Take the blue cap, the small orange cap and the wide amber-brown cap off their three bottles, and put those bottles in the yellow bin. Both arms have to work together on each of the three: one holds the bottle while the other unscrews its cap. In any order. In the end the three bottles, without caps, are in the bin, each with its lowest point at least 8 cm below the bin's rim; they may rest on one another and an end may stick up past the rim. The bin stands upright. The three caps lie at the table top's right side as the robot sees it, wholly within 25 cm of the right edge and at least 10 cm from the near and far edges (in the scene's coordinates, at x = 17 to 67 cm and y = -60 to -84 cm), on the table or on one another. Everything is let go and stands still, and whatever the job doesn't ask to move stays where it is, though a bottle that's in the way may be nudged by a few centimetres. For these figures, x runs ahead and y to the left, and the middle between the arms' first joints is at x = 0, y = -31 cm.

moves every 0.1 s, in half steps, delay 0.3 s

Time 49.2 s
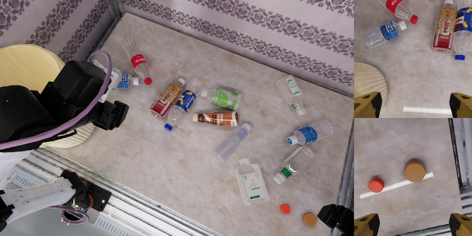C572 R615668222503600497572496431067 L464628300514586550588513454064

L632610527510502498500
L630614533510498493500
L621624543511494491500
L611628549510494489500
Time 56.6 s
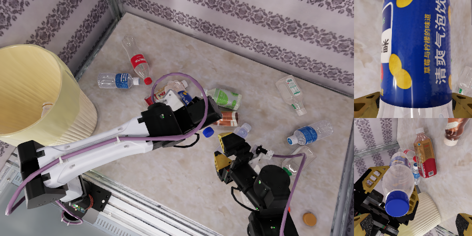C572 R530644278453544576501587450079 L515652303527582551561444556058

R498472501510500502500 L500504504
R501486502 L502504504
R501496502 L500504504
L501504502
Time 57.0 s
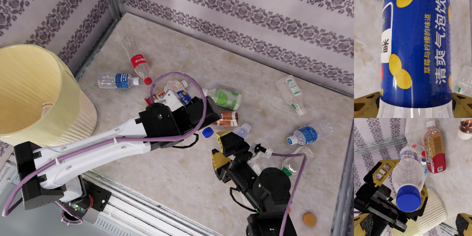C572 R527639279450538578500590456079 L515651302528581551561444556058

L501504502
L501504502
L500504504
L499504503
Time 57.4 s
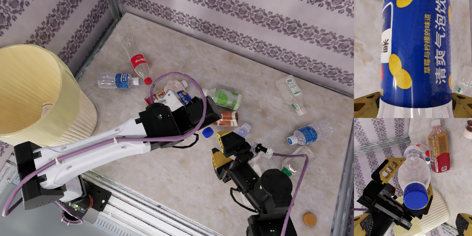C572 R527638279450536579499591458079 L515651302528581551561444556058

R485512522 L501502502
R468522542 L501502502
R466524552 L501504502
R477516552
R496490541506508499500
R503476531511508500500
R504480524508506499500
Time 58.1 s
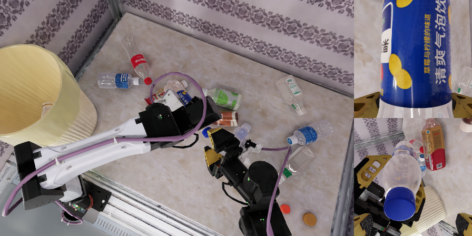C572 R522644282447539575501589454079 L515651303527581551561444556058

R504488520504506498500
R504492518
R505492517
R503496512
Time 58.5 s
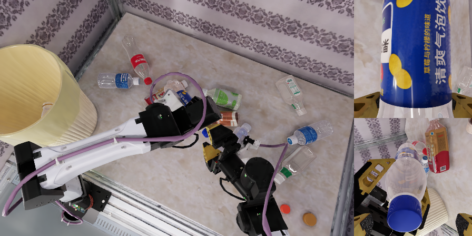C572 R521643284448537577500590456079 L515651303527581552561444556058

R503500507
R502502504
hold
hold
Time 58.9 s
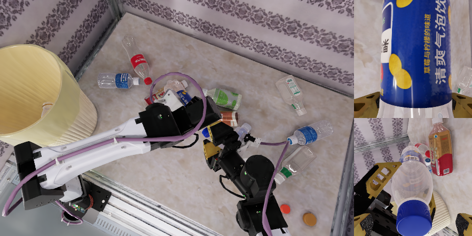C572 R522641286450537578500590457079 L515651303527581552561444556058

hold
hold
hold
hold
hold
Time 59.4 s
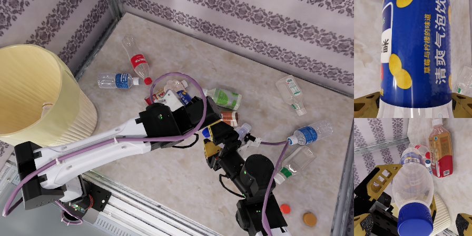C572 R522641287451537579500590457079 L515651303527581551561444556058

hold
R499502498500498500460
R499502498500498500460
R499502498500498500460
R499502498500498500460
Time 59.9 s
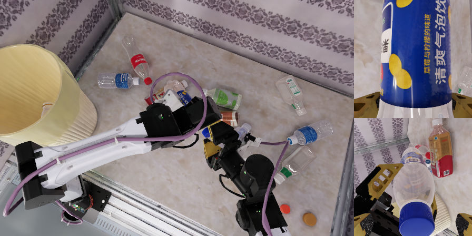C572 R522641287451537579500590457061 L515652303527581551561444556058

R499500498500500500469
R500498500501500502471
R500500500501500502471
R500500500502500499471
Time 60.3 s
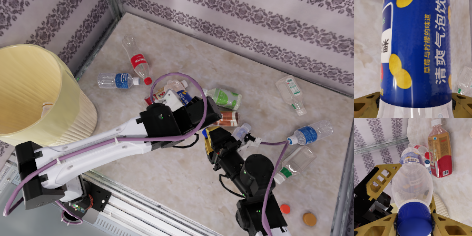C572 R522642286451537579500590457029 L515652303527581552561444556058

R500498500525484463490
R500500500550470424490
R500500500569456389490
R500498500581450371490
R500498500588446361490
R500498500590444356490
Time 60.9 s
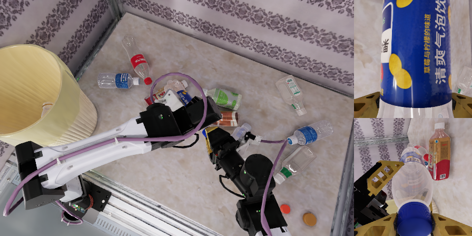C572 R522642286451537579518593467029 L515651303527581552561444556058

R499498498591444355490
R499498498591444355490
R499498498591444355490
R497496499591442355490
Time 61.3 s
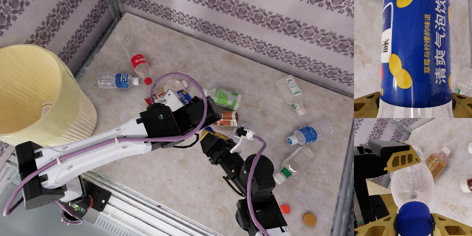C572 R521643286454536581578560517029 L515651303527581552561444556058

R498496496591442353490 L502500495
R499496494591442353490 L504500494
R504494485568456391490 L507500490
R508490474545472432490 L507500490
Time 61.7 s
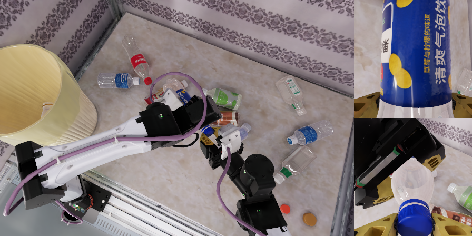C572 R521644285455532583585488551029 L514651304525581553561444556058

R514486463523484464490 L506500493
R521482454513490481490 L504500494
R515484460509492490490
R509486472507494495490 L496498506
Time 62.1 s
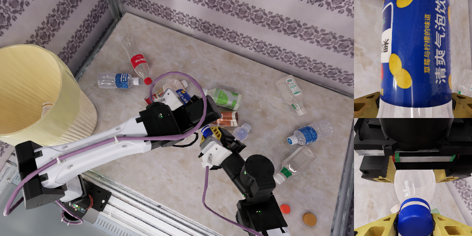C572 R522644285454530583562444555029 L514652303526581552561444556058

R506508480500496496490 L495498509
R506520484494498496490 L495498509
R507522486494498496490 L495498509
R507520486494498496490 L495496509
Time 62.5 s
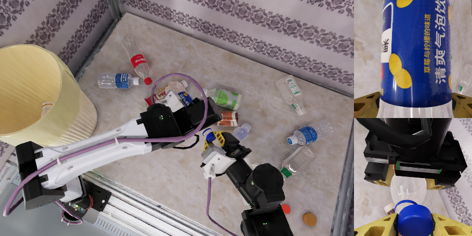C572 R523639281453527584558437552029 L515652302528582550562445556058

R507520486495498498490 L495498509
R506514489 L495498509
R501506493 L496498506
L498498505
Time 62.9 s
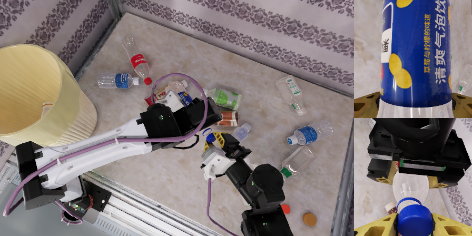C572 R524641280452528583557437553029 L515652302528582550562445556058

L498496505
L497498503
hold
hold
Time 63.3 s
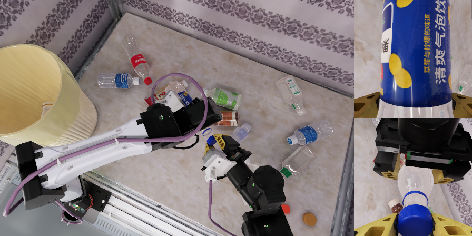C572 R524642279452529583556438554029 L515652302528582550562445556058

hold
hold
hold
R536508487482518504490 L456468504506506508490
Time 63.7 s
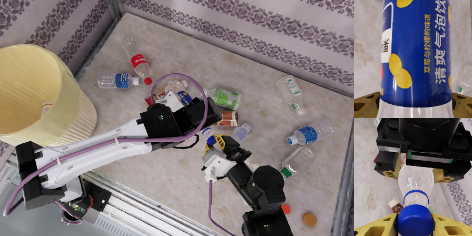C572 R524642279452529583556438555029 L515652302527581551562444556058

R573518472466536508490 L410438509512512519490
R605528461451552513490 L366410513518518527490
R619536459444562516490 L335388513520520531490
R619544459439566520490 L327386508522520534490
R619540457439568520490 L329404503518520540490
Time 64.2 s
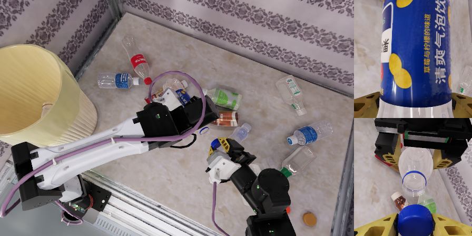C572 R531643275460536584563444554029 L509647304526581553566445552058

R620536454442570521490 L331416498516518541490
R618532450444570522490 L333416499513516540490
R616532447444572522490 L333406497514510533490
R614536446444572522490 L331400493515504529490
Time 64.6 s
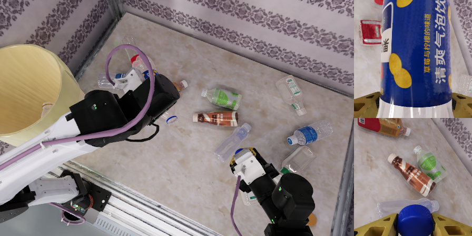C572 R550649269482557580582465544029 L485629308520577561575448541058

R614540446444572522490 L329408490511494521490
R613546444443572525490 L329416490509484516490
R611544440445572524490 L330430487503468503490
R610540441447570523490 L336440485498458490490
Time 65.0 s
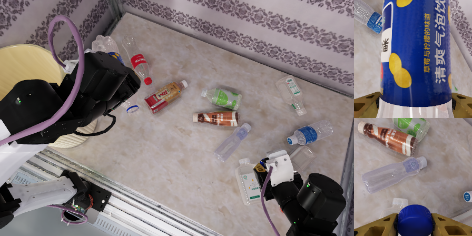C572 R568652263500574567596482519029 L460615311510573568579453539058

R607540440447570523490 L362462480493452470490
R606538438448570525490 L392480478491450456490
R605540436448570525490 L427500478490450443490
R606538434448572525490 L444506481491448434490
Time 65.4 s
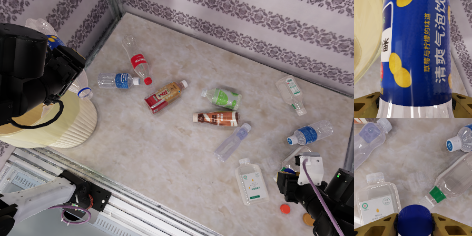C572 R584657257510587549599494491029 L434605314493570571567451556058

R603544431446570526490 L458514488492446427490
R600550430446570526490 L465522496492446423490
R579578435451560524490 L472538506491448419490
R558602442456548519490 L477548512490448417490
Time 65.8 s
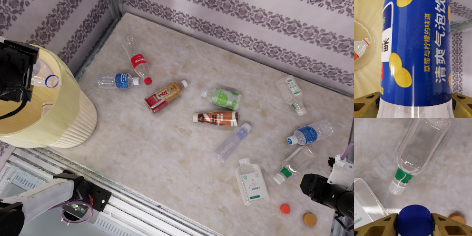C572 R603661250511596525591500458029 L414604313485574565533442574058

R525622456467530514490 L479568518488452413490
R509632470477518508490 L484580524489454411490
R502630479485510505490 L487596534490458408490
R509618490489508500490 L492602543494460407490
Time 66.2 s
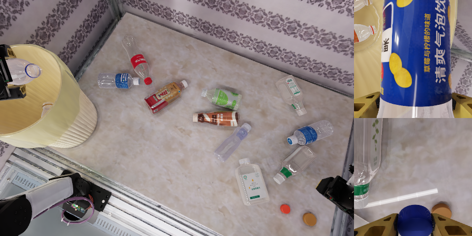C572 R617674244504600504575499434029 L402612312490582556481443580058

R515580495492506497490 L500602544497464409490
R515548495493506494490 L504596544501466412490
R512528493492506497490 L511576539504472424490
R506524489490506498490 L513562534505476432490
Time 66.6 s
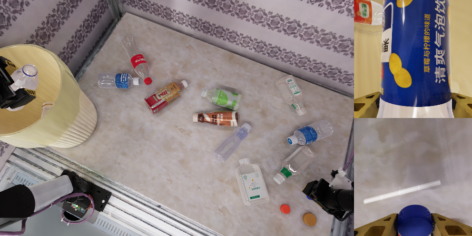C572 R616689242501600500574499432029 L396630313507588547445464575058

R502524484487504501490 L518528527509486450490
R498524481487504501490 L520504520511492465490
R496522482488504503490 L522488515511498475490
R496516486491504504490 L521488508508500479490
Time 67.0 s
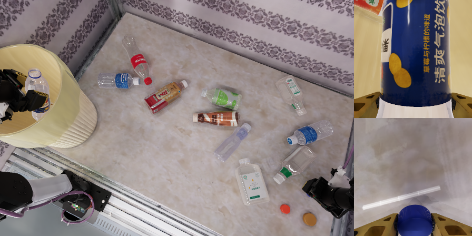C572 R618691243504600502573498432029 L395647317527585546424489564058

R497508493 L521490504505500481490
R498502495 L522492501504500479490
R498496496 L520494500503500481490
R497496499 L517496499502502484490
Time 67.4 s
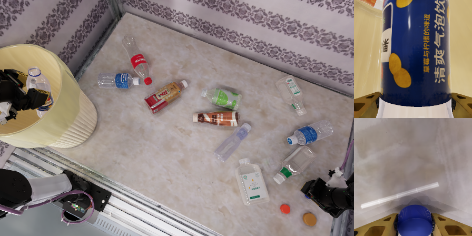C572 R618695241503600497572496430029 L395646319529582549423489563058

R497496499 L513498499500502489490
R497496499 L508500499499502494490
R497496499 L505500498
R498496501 L505500496
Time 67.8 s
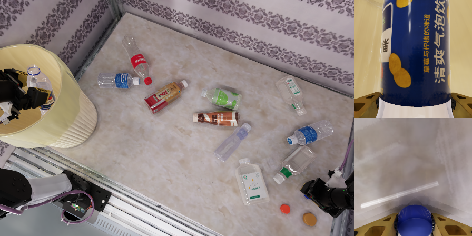C572 R618695241503600497572496430029 L397645319533579551422492562058

L502502495
R501496502 L502502495
R503496503 L500502496
R504496505
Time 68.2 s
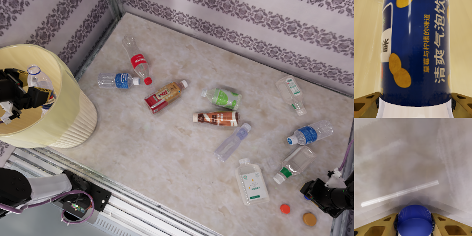C572 R617695241502600496572496430029 L397645320535578551422494563058

R504496505
R503498503
hold
hold
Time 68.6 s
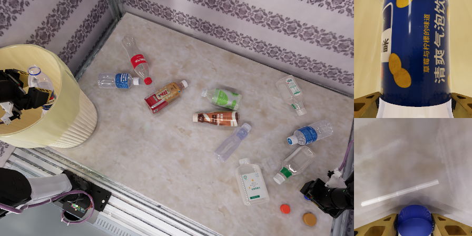C572 R617694241502600496572496430029 L398645319535579551422495563058

hold
R498500501502498499530 L498500501501500502515
R498500501502498499530 L500500500501500502515
R498500501502498499525 L500500500501500502513
hold
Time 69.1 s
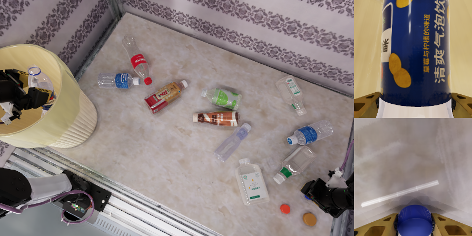C572 R618694241503600496571496430030 L398645319535579551422495563058

hold
hold
R500470500 L505460496506510524500
R500440500 L512420493511520545500
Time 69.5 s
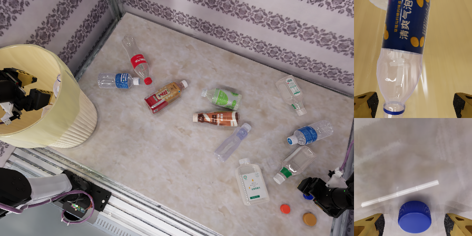C572 R618694241503600496571496430057 L398645319536579551422495563071

R500402500 L518384486516530565500
R503368503 L528360479520538574500
R500356500 L532370464519538577500
R492362491 L531388456514538577500
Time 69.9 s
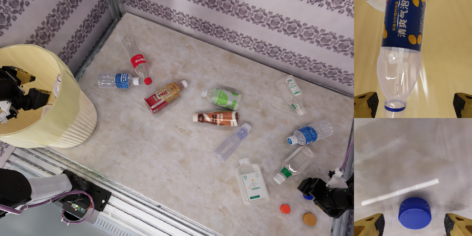C572 R617692241502600496571496430057 L398641319530581550426487566071

R481408482495500504500 L535410454511540576500
R480448478492500508500 L534416457511542576500
R480476478492500508500 L531426462513544575500
R488482488 L530432465515546574500
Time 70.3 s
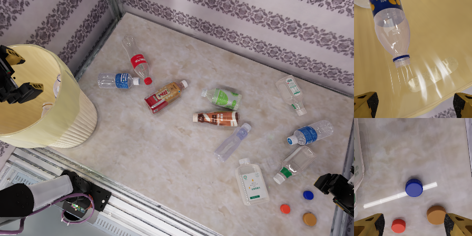C572 R620673244506600500571496430057 L404621317514582555451458576071

R496482495 L513452475513532555500
R499482498 L495464483511516539500
R499484498 L483474490509504525500
R499490498 L483474496510500518500
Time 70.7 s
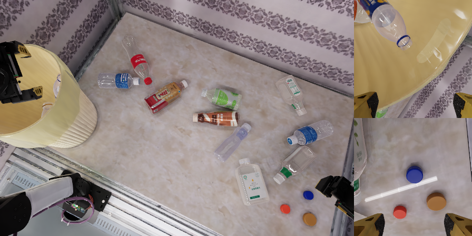C572 R618670241502600496571496430057 L414611313503582557491443582071

R499494498 L487474499511500515500
R500494500 L489472500512500512500
R501496502 L493474499511500510500
R501496502 L497480499510500507500
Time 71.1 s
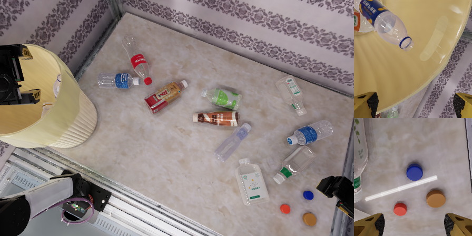C572 R617669241502600496571496430057 L412611312499582557496443582071

R501496502 L501486502506500504500
L500492504
L501496506
L501502506
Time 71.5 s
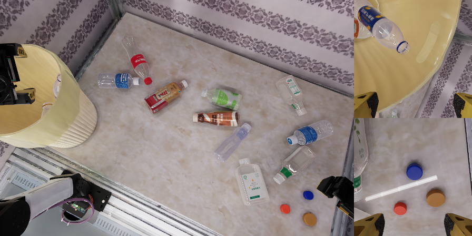C572 R617668241502600496571496430057 L411608311495580559498440580071

L501502506
L501502506
L501502506
L501502506
L501502506
L501504506
L500504504
L502504504
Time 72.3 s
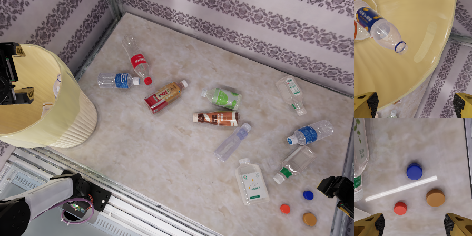C572 R617668241502600496571496430057 L411607311494579561499439579071

L502506504
L501506502
L501504502
hold
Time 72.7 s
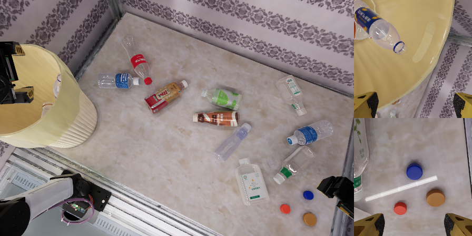C572 R617668241502600496571496430057 L411607312494579561499439579071

hold
hold
hold
hold
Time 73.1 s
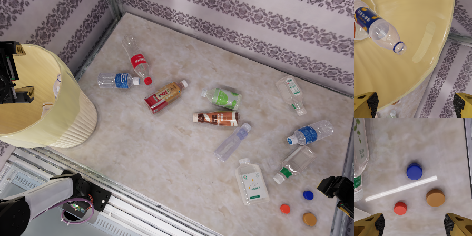C572 R617668241502600496571496430057 L411607312494579561499439579071

hold
hold
hold
hold
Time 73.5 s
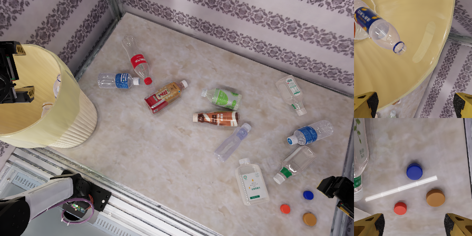C572 R617668241502600496571496430057 L411607312494579561499439579071

hold
hold
hold
hold
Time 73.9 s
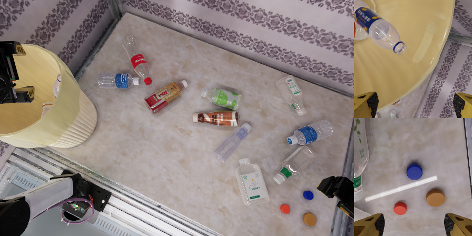C572 R617668241502600496571496430057 L411607312494579561499439579071

done
